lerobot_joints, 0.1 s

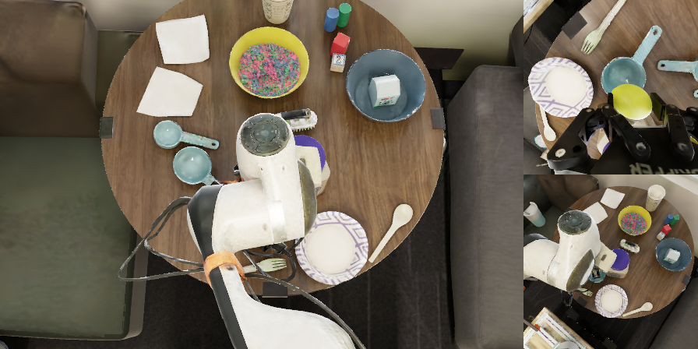R joints 2 -19 13 -130 2 111 52, 438 115 138, 0 -3 -100, 61 79 -3, 57. Camera 147 117 1219, 30 1 -95, 4 -100 0
{"j1.pos": 2.0, "j2.pos": -18.6, "j3.pos": 12.6, "j4.pos": -129.5, "j5.pos": 1.7, "j6.pos": 110.6, "j7.pos": 52.3, "grip.pos": 64}

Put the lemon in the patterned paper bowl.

{"j1.pos": 1.4, "j2.pos": -24.5, "j3.pos": 9.5, "j4.pos": -133.1, "j5.pos": 3.8, "j6.pos": 108.3, "j7.pos": 49.4, "grip.pos": 19}
